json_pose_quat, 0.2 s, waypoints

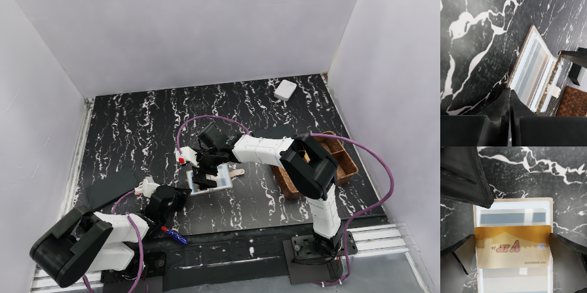R 275 80 47, -6 70 -72, 99 10 2, 85. L 238 129 15, 78 -26 -57, 44 -42 80, 0. Camera -143 26 891, 54 -4 -84, -10 -99 -2
{"right": {"position": [0.275, 0.080, 0.047], "rotation": [0.275, -0.618, -0.690, -0.258], "gripper": 0.085}, "left": {"position": [0.238, 0.129, 0.015], "rotation": [0.339, 0.780, 0.418, 0.319], "gripper": 0.000}}

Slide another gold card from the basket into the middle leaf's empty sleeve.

{"right": {"position": [0.272, 0.074, 0.047], "rotation": [0.285, -0.612, -0.690, -0.260], "gripper": 0.081}, "left": {"position": [0.231, 0.132, 0.005], "rotation": [0.324, 0.790, 0.425, 0.300]}}
